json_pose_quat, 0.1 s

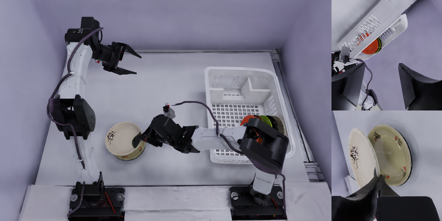R 218 138 100, 50 61 -61, -9 -67 -74, 4. L 434 159 286, 23 -69 -69, 76 -32 57, 55. Camera -161 48 968, 50 -1 -87, -1 -100 0
{"right": {"position": [0.218, 0.138, 0.100], "rotation": [0.381, -0.886, 0.146, -0.221], "gripper": 0.004}, "left": {"position": [0.434, 0.159, 0.286], "rotation": [0.389, 0.809, 0.436, -0.066], "gripper": 0.055}}

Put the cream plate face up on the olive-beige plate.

{"right": {"position": [0.219, 0.134, 0.081], "rotation": [0.377, -0.887, 0.147, -0.222], "gripper": 0.000}, "left": {"rotation": [0.389, 0.809, 0.436, -0.067]}}
